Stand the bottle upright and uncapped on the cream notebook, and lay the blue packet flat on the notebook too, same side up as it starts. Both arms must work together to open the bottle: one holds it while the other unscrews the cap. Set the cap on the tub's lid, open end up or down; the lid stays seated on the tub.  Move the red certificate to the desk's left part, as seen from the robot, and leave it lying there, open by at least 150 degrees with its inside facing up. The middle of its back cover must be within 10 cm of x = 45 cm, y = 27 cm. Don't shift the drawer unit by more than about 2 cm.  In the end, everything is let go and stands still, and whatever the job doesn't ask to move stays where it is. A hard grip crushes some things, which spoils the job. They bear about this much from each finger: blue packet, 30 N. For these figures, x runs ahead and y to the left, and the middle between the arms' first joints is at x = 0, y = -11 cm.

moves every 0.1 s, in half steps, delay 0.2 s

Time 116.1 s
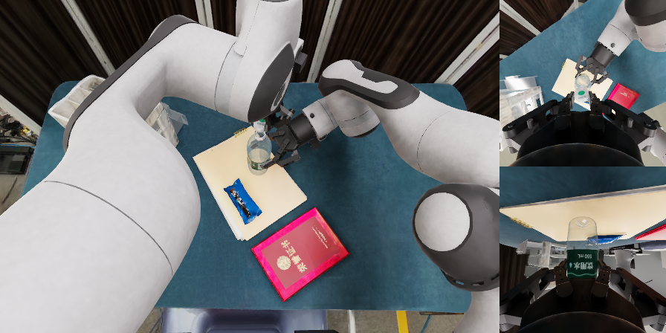C569 R504690329416534458544499410056e577594263 L505646331499600501587501450030e456558224

L498508501
L501508502
L503506501
L503504501
hold
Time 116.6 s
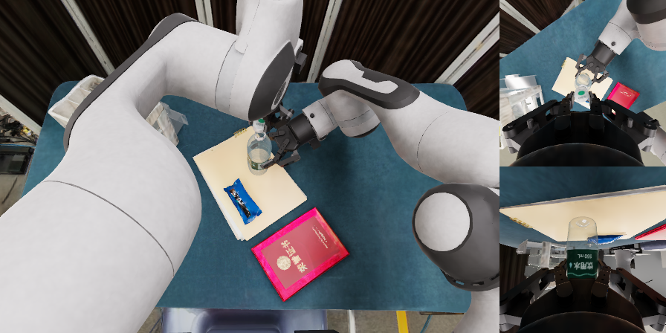C569 R504690329416534458544499410056e577594263 L505646331499600500587501451030e456558224

hold
hold
hold
R499500503502500499529 L501498502501548497490
R499500503502500499529 L501498502501594497490
R499500503502500499529 L501498502501630497490
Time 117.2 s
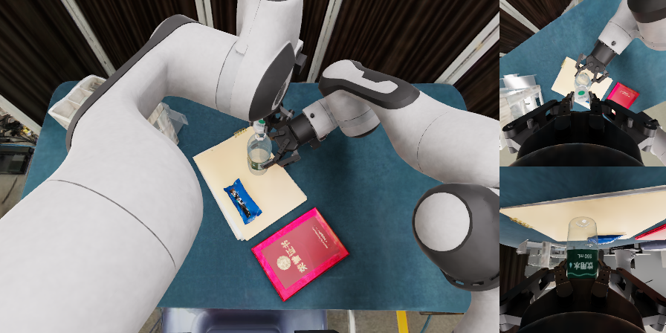C569 R504690329416534458544499410056e577594263 L505647331499600499585501448030e456558224

R500498504503500501522 L499498503501648497490
R498494505501500502512 L473508488503624501490
R498494505 L448516472504594503490
R498494505 L441518468505562504490
R510488510 L430520452505550504490
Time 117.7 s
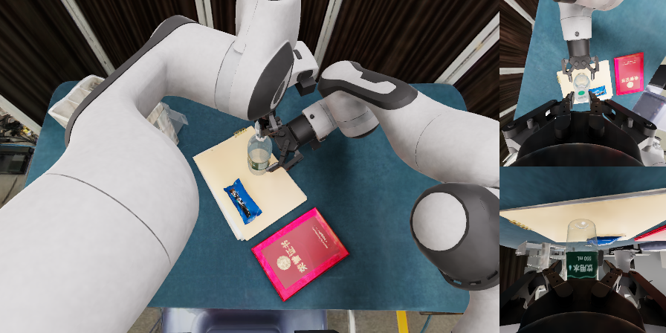C569 R504691329416535458544499410085e576594263 L504648331500600498527499404030e455557225

R520484516 L422522442507550505490
R523484517 L433516445506542503490
R535480517 L429518438506544503490
R546480518 L425520434508546502490
R544484514 L434516443508540502490
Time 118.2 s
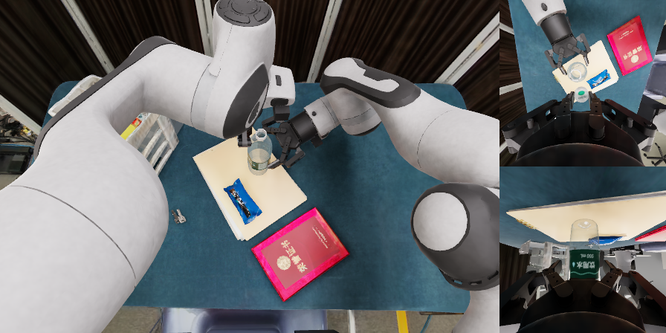C569 R506689332416535460543500410085e577594263 L493653325497600499501499400030e450554221

R555482517 L428520437508542502490
R563478522 L423520435508546502490
R555482520 L434516443508542502490
R564480529 L430518440506542503490
R573478533493498499500 L429518441509544504490
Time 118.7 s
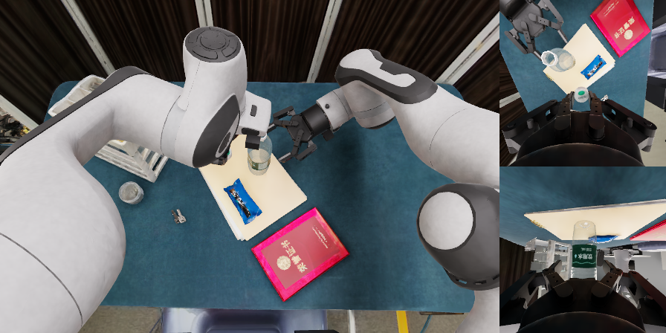C569 R514685335415535460543502410085e579595263 L482658317496600500479500402030e443550214

R568480531493498499500 L436516446509540504490
R549488523493500499500 L429520441509544504490
R530498513493500499500 L422522438508548502490
R513504502492498498500 L433518445508542502490
R504506498492498498500 L427520442508544502490
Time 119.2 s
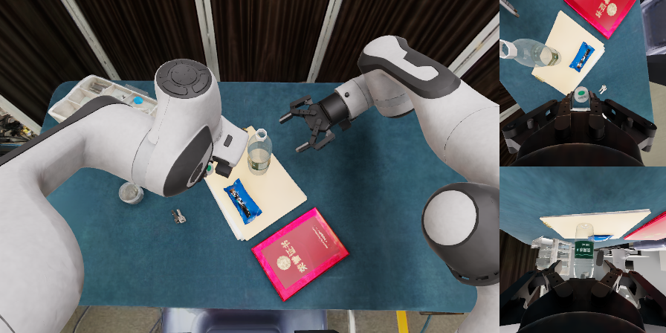C569 R524680340415535461543503410085e582597263 L471663310494600503457500410030e437548208

R504506498492498498500 L426520440508546502490
R504504498492498498500 L437516448508540502490
R503504501493498499500 L431520449508544502490
L425522450508548502490
L437518460508542502490
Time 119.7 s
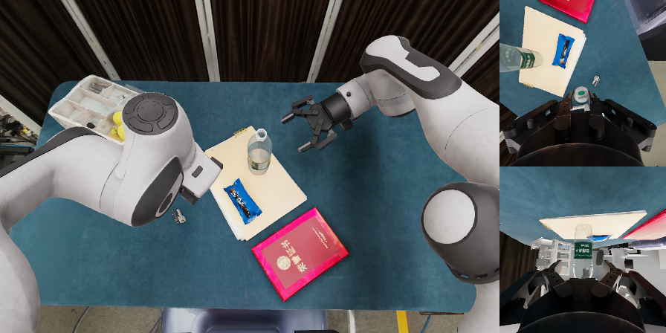C569 R525681340416535459544500410085e582598263 L460667302493600505438499421030e431546202

L431522465508544502490
L425526473508548502490
R499496498 L440520478508540502490
R499496498 L433524487508542502490
L429528496508546502490
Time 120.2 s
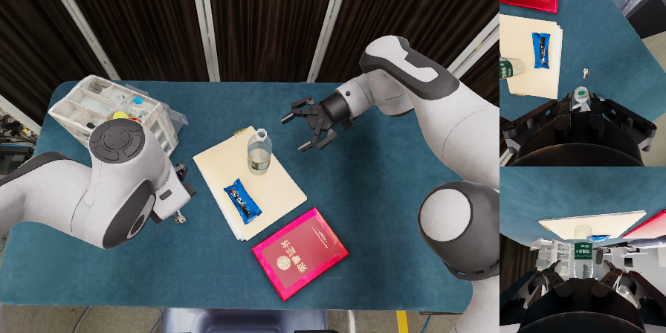C569 R525682340416534458544499410085e582600264 L447673298493599507421499438030e427546199

L440522499508542502490
L433528507506542503490
L430536518507544505490
L436536521506540506490
L431542529506542506490
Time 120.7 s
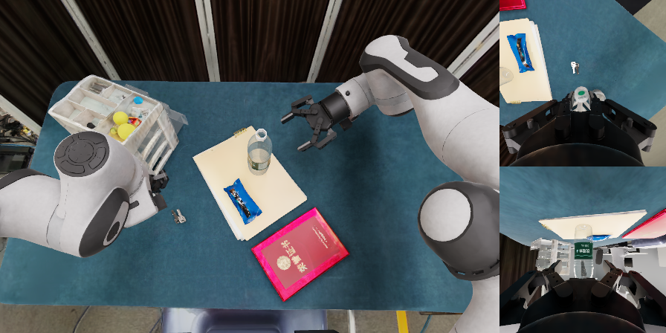C569 R525682340416534458544499410085e582600264 L436676300495599511410500457030e425546200

L435544531506542506490
L438542537505540504490
L455532530503530505490
L459526529503526505490
L467522527503524505490
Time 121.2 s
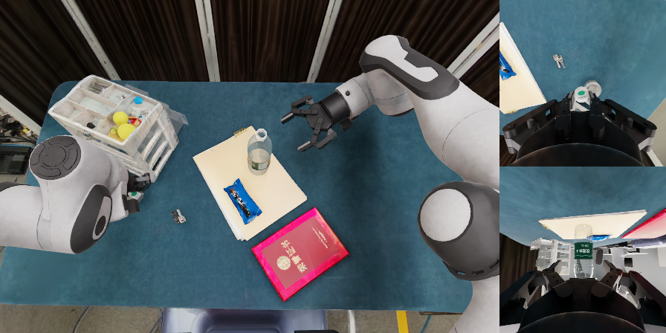C569 R525682340416534458544499410085e582600264 L424683304496599514403499477030e427547207

L469520526505522504490
L467518523505520504490
L470516521505518504490
L475516516502516504490
L479514516502514504490
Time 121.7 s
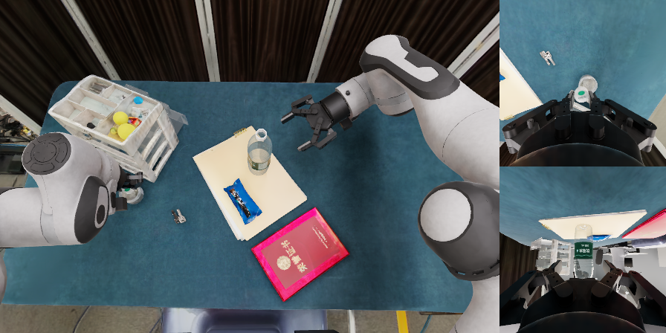C569 R525681341416534458544500410085e582600264 L419686308496599515401498487030e430549212

L481512515502514504490
L481512515504514503490
L486512512504512503490
L491510509504510503490
L497508506504508503490
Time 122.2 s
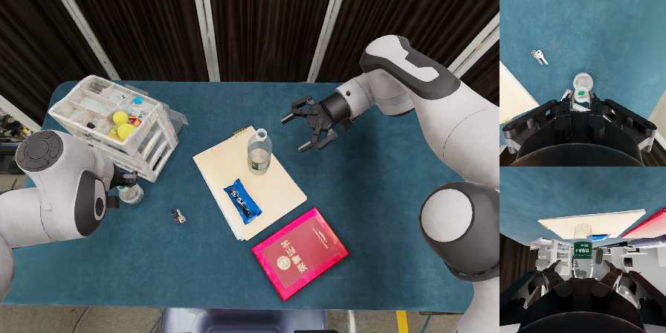C569 R525681340416534458544499410085e582600264 L415687309496599515400497492030e431550215

L501506506504506503490
L501504506504506503490
L501504506504506503490
L501504502
hold
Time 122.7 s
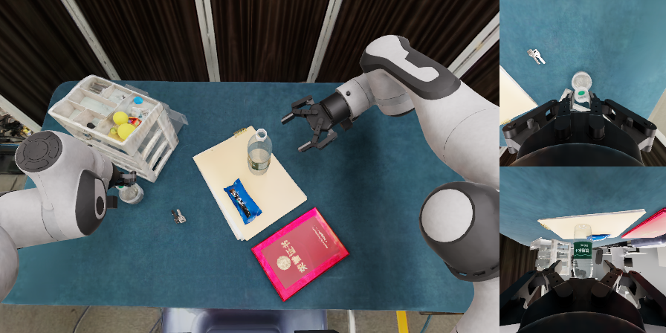C569 R525681340416534458544499410085e582600264 L415688310496599516400497494030e432550217

hold
hold
hold
hold
hold
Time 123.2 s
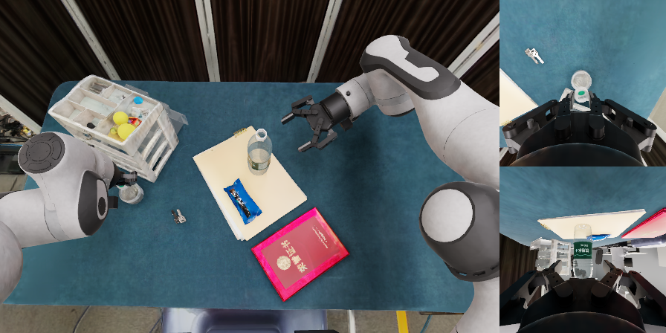C569 R525681340416534458544499410085e582600264 L415688311495598517400496496030e432550217

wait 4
L500496500
L500516500
L498536501
L496550502
L492560502
L493554504
